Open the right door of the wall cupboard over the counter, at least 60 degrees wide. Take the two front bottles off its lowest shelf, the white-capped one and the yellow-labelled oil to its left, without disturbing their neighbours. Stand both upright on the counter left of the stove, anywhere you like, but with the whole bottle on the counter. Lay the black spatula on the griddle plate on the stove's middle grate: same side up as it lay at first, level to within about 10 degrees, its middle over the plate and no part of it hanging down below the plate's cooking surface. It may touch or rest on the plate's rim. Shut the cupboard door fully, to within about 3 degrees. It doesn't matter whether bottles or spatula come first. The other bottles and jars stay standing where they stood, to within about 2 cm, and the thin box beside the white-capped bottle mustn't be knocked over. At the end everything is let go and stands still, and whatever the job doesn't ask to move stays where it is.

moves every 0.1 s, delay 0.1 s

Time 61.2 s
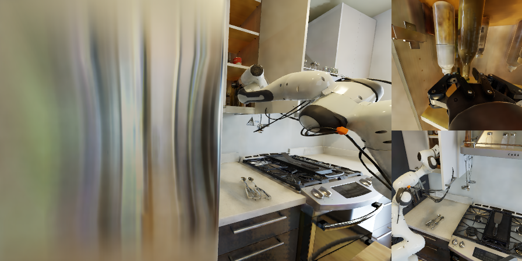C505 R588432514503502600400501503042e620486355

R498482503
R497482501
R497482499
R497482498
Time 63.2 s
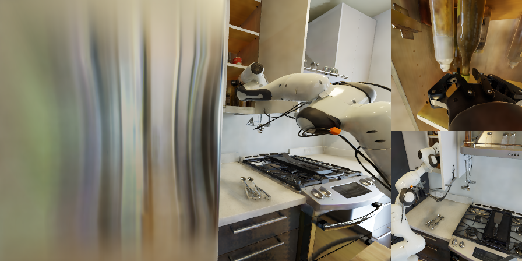C505 R587427515501501600400502501041e622488359

R500501499500500501461
R500502500500500501472
R500502500500500500474
R500502500500500500474
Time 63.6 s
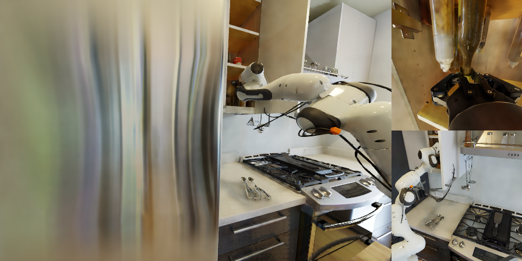C505 R587427515501501600400501501027e622488359

R500502500500500500474
hold
hold
hold
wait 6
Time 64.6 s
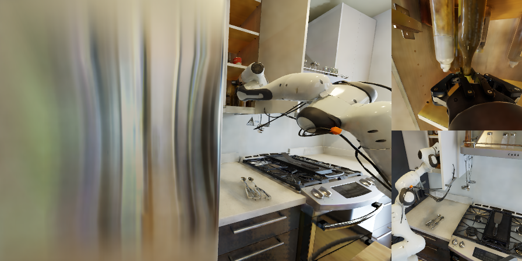C505 R588427515501501600400501501027e622487359

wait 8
R498491498
R497481496
R497479482
R497476467
R499473457
R503474447
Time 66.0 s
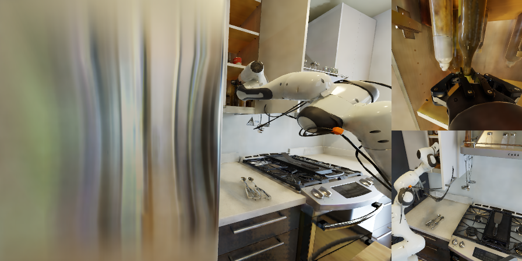C505 R586426512502502600400502501027e621486355

R508476444
R512480444
R512483457
R511485458502499502490
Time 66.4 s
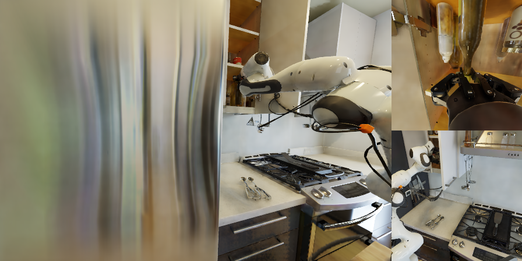C505 R585424497502503600400503502027e619482340

R510485457503500502490
R509483452504500501490
R507480459505500500490
R508487459506503499490
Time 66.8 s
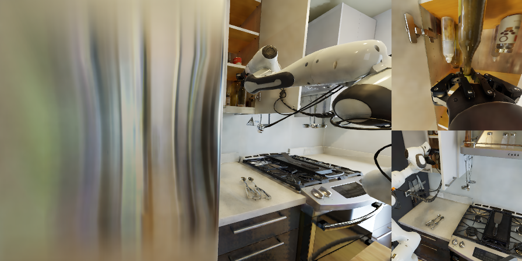C505 R586425485500507600400500500027e620479327

R511496460507505498490
R514503457507507498490
R512498465507507499490
R513504471507509500490
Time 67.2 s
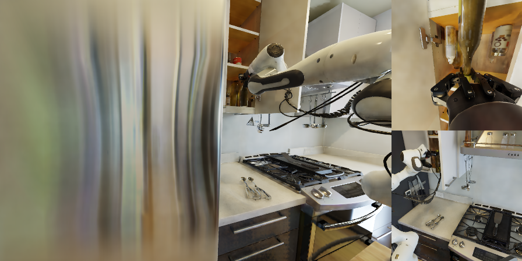C505 R588430476502507600400501502027e619480316

R514510478507510500490
R516519482507511500490
R513512485507510500490
R513513485508510500490
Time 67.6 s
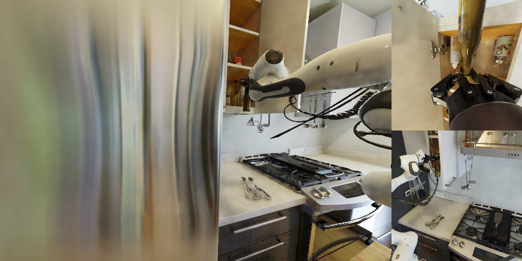C505 R591440472510508599401502510027e614485308

R513513485508511500490
R514517486508512500490
R512510488508510499490
R511512490508511499490
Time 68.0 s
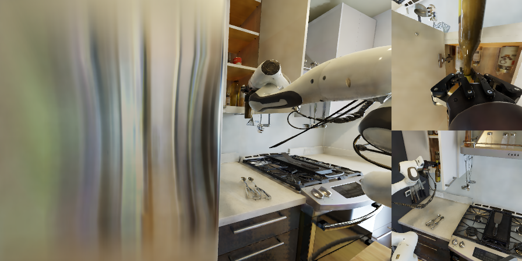C505 R595452469518508598402502518027e608492303

R510515491508511499490
R510521493508512499490
R507514494508510499490
R507516494507511498490
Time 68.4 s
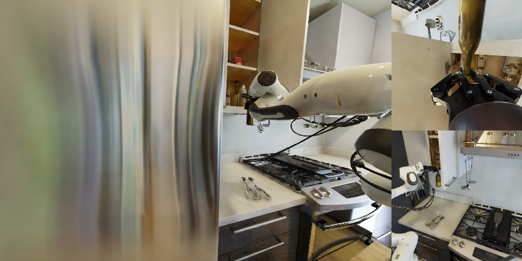C505 R598463466526507596404502526027e602500299

R507518494507511498490
R508523494507512498490
R506516495506511498490
R507518495506511498490
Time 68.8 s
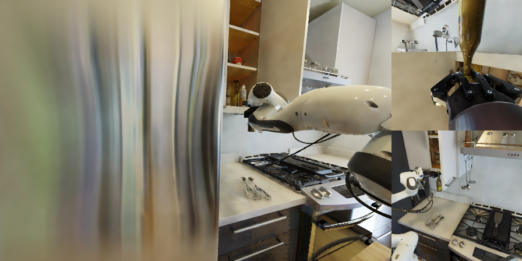C505 R601474465534506594406502534027e597508297

R507519494506512498490
R507524495506512499490
R504517496506510498490
R505519496506510498490
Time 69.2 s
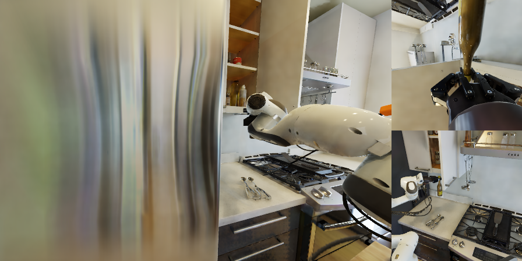C505 R605485463543506590410503543027e593517296

R506521496506511498490
R508526496506512498490
R504519498506510498490
R505520498506509497490e488536507
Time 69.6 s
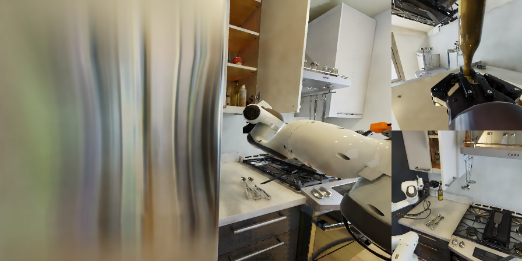C505 R608497461551506586414502551027e590526295

R507522499506509497490e490533506
R509527498505510498490
R507519499505508497490
R507519498505508497490
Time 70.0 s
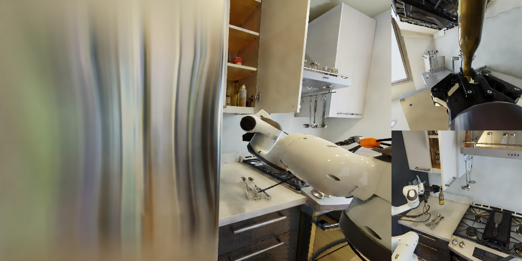C505 R612508460557506582418502557027e588533294

R509521497505508496490
R511526497504508496490e497520502
R507520498504507496490e498513501
R509521497504506497490
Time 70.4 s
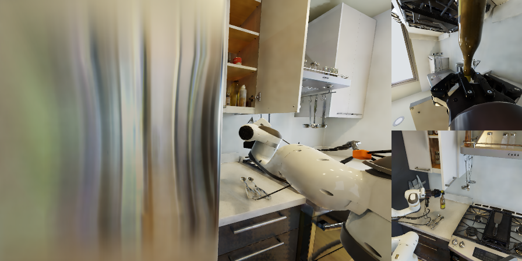C505 R617519459563505578422502563027e587538294

R510523496504505497490
R513527495503505498490
R509520496504505497490e499508499
R511520496504505496490e499508500
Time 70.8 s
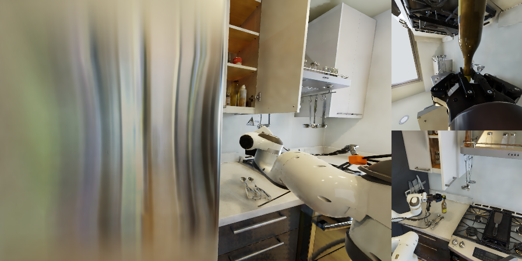C505 R623529458567505574425502567027e587540294

R512522497504504497490
R514528497503504498490
R510521499502503498490
R507523500502502497490e499506502
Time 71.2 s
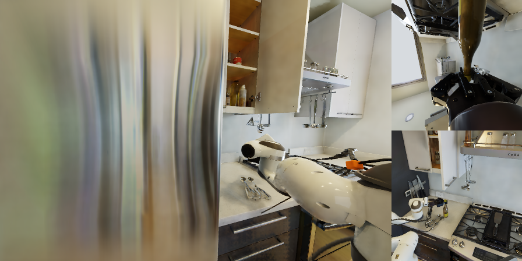C505 R629540456570504571429501570027e587542293

R504525501503502497490e498506503
R503530501503501497490
R501527502502501498490
R497524503
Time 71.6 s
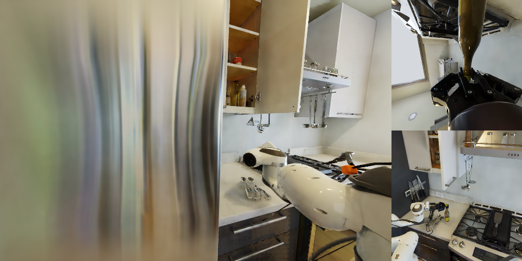C505 R633550454572503569431502572027e587543293

R494519505e498501506
R491515506503499498490e498499506
R491514506
R492512506
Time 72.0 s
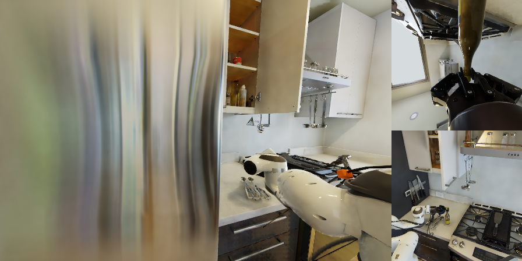C505 R634557454572501569431502572027e587545293

R492510507
R492508507e497490509
R492506508e497489510
R492507508
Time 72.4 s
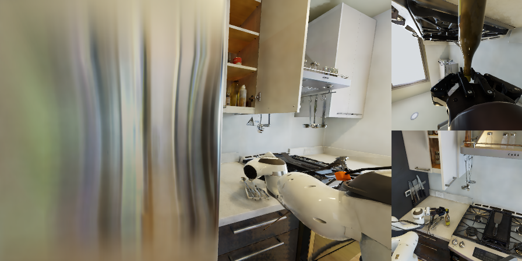C505 R634561453572500569431502572027e587545293

R493508508
R493505508
R493502508e497490511
R492499509e497490511
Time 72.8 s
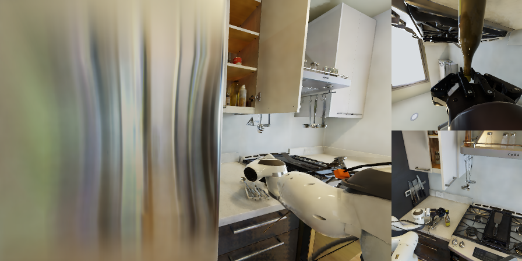C505 R634564453572501570430502572027e587543293

R492498509
R492498508
R492498508
R493498508
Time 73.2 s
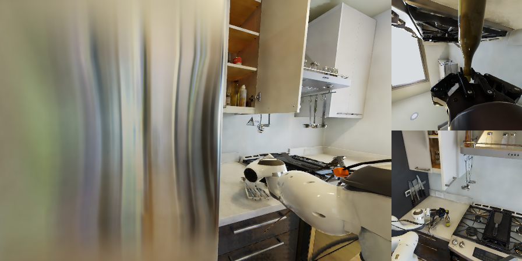C505 R634564453572500570430502572027e587542294

R494498507
R496498504
R498498501
R500498499
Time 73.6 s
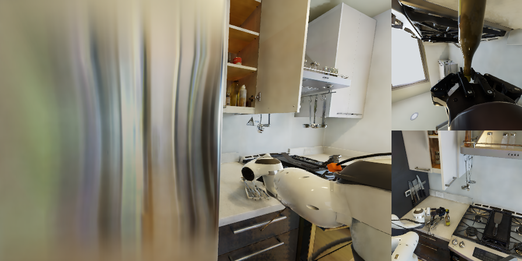C505 R632564456572501569431501572027e586541296

R501498498
R501498498
R501498498
R501498498
R501498498
R501498498
R501498498
R500499498
R500499498
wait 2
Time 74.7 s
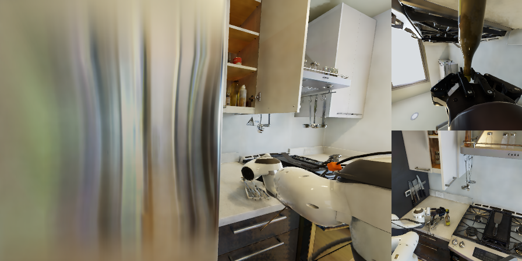C505 R633564455572501569431501572027e586541296

hold
hold
hold
hold
R500499501500500500540
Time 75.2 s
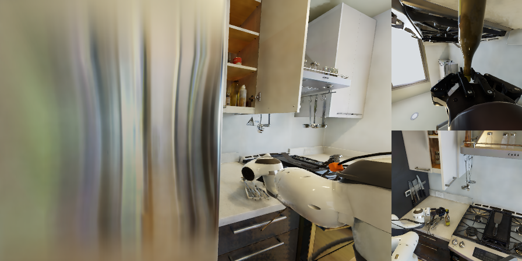C505 R633564455572501569431501572027e587541295

R500499501500500500540
R500499501500500500540
R499503501499500500540
R499507500498500500530
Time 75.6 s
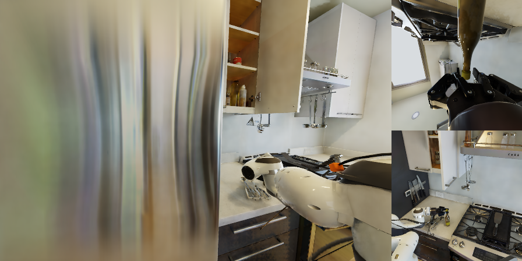C505 R633562455572499569431500572050e587541295

R499507500498500500520
R499507500498500500511
R499507500
R499506500
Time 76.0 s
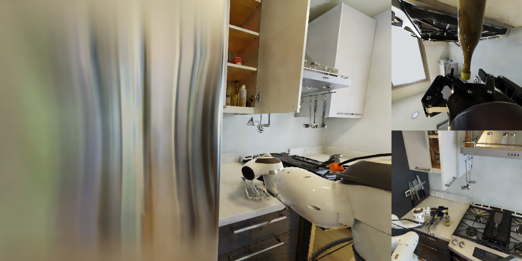C505 R633562455572499569431501572076e587541295

R499504501
R499502501
hold
hold
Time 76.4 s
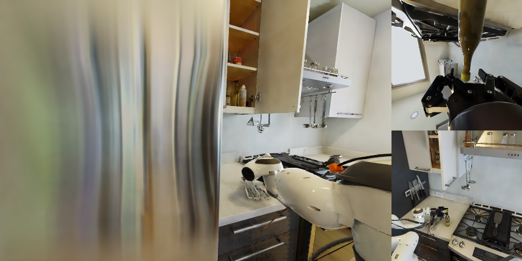C505 R632563455572500569431502572076e587541295

hold
R486486488
R472472475
R464451473499498501500
R462438475498495502500
R469431486497493503500
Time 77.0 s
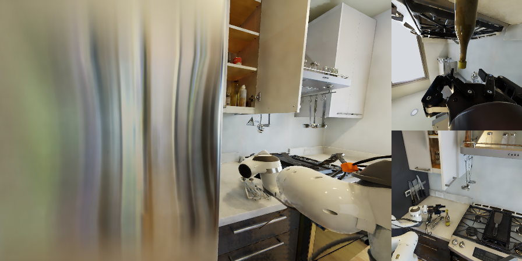C505 R624554451571498571429502571075e589538290

R478428497496492503500
R484428505495491503500
R483429511495490503500
R480430514495488503500
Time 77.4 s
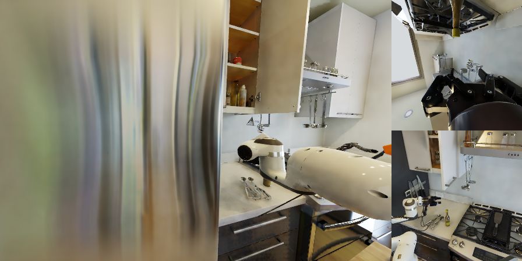C505 R616531449565501576424502565075e594529284

R478430514495488503500
R477430516495487502500
R477430517495487502500
R478430521495486502500
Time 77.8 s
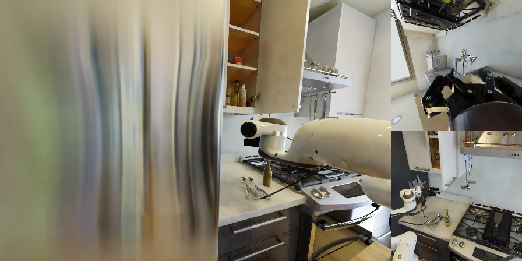C505 R610508453557504582418502557075e598517286

R479429523495486503500
R480429527495485503500
R481429530495485502500
R483428534495485502500
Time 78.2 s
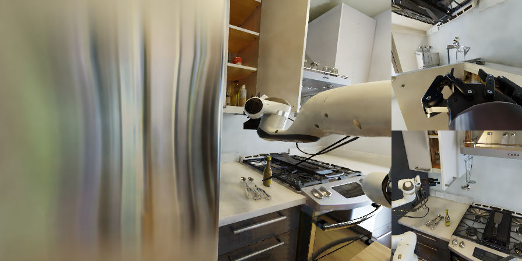C505 R605486458547507588412502547075e603504290

R484428537495484502500
R485427540496484502500
R486426542497484502500e540448548
R486426544497484502500
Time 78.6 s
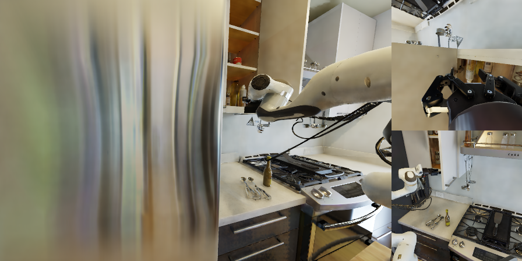C505 R602465465535511593406503535075e612490298

R486425545497485502500
R485431553498487502500
R485438560498491502500
R487458557498496502500
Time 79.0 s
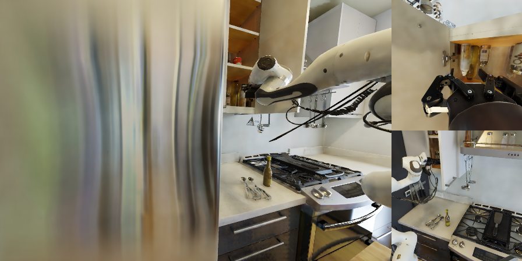C505 R600445478523513596403503523075e622479313

R490472548499499502500
R493482534500501502500
R493488523
R492493516501503500500
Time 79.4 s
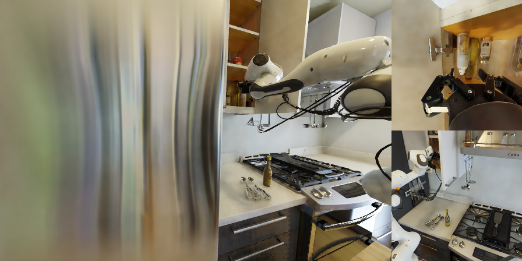C505 R598438492521515597402501521075e627475331

R492495513501503499500
R494497511501503499500
R495497511501503499500
R497497510501503499500
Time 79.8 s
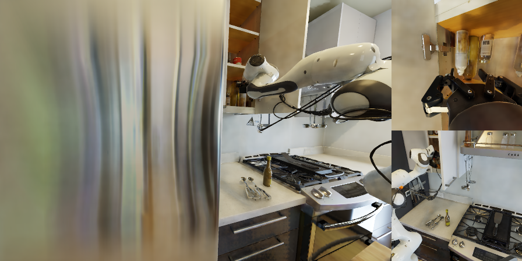C505 R597437496522515596403501522075e626476336

R496498510500503500500
R496499508500503500500
R495499505
R495500503
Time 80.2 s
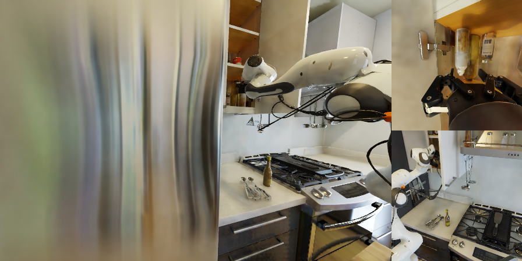C505 R597436499524515596403501524075e626477340

R495500501
R495501501
R495502501
R496502501
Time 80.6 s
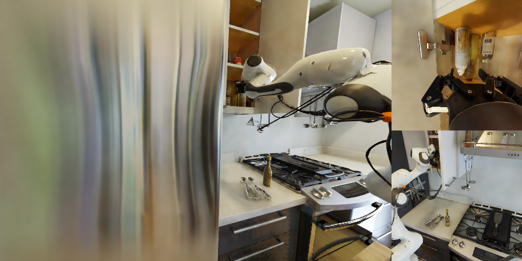C505 R597436499524515596403501524075e626478340

R497501501
hold
hold
hold
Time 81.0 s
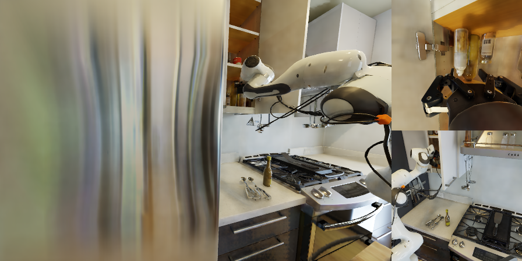C505 R596436499525515596403501525075e624479341

hold
hold
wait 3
R504503514502502499500
R508506528503504499500
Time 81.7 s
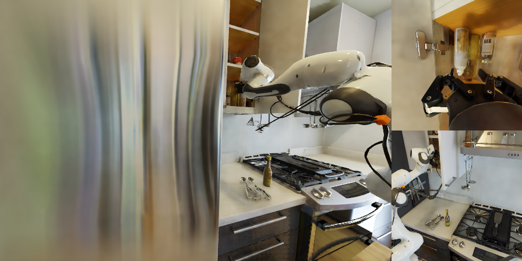C505 R596436500526515596403501526075e624479342

R511508540504505499500
R511508545505506498500
R506504535505505497500
R502500530505503497500
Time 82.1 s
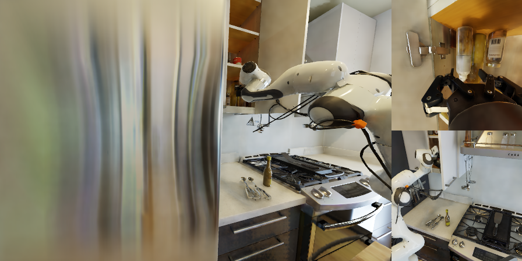C505 R601440509530514594405501530075e622483350

R498497525504501498500
R498494522504500499500
R498493516503500499500
R499492513503500499500
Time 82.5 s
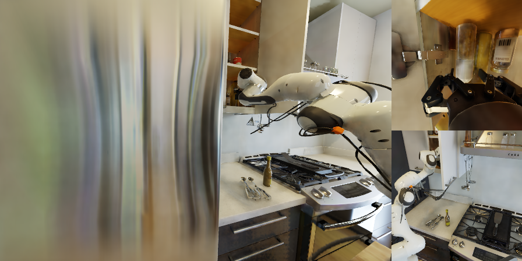C505 R603442517532512594405501532075e621488359

R498493511
R497493510
R498494509
R498494509
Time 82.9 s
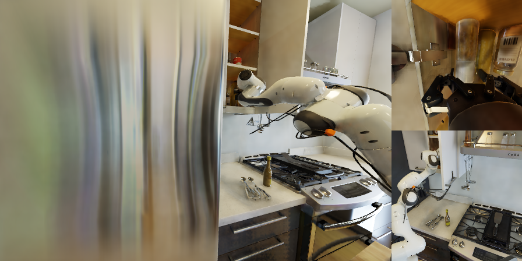C505 R604442521532511594405501532075e622490363

R498494508
R498494508
R497493505
R496493502
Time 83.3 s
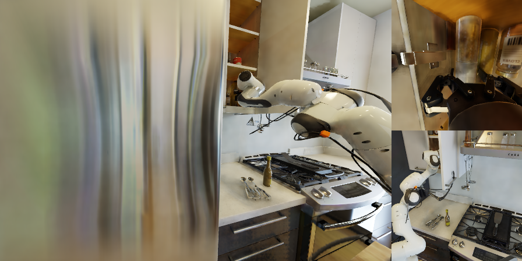C505 R605442524533511594405501533075e623492367

R495492500
R495492498
R495492498
R495493498
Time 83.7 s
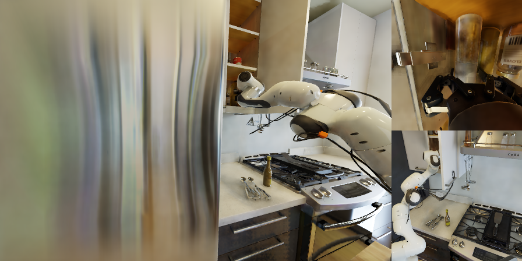C505 R605442525533511594406502533075e624493368

R496494499
R498497499
hold
hold
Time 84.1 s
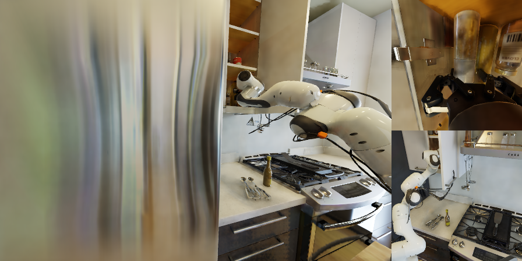C505 R604440524532510594405502532075e624493369

hold
R500500500500500500460
R500500500500500500460
R500500500500500500460
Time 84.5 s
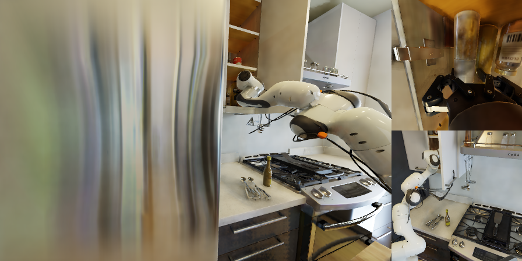C505 R604440524532510594405502532067e624493369

R500500500500500500460
R500500500500500500460
R500500500500500500460
R500500500500500500460
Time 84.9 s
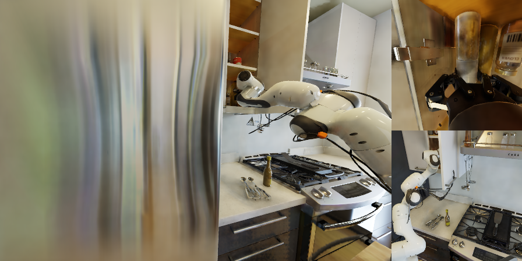C505 R604440524532510594405502532056e624493369

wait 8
R499490498
R497480496
R494477482
R491477469
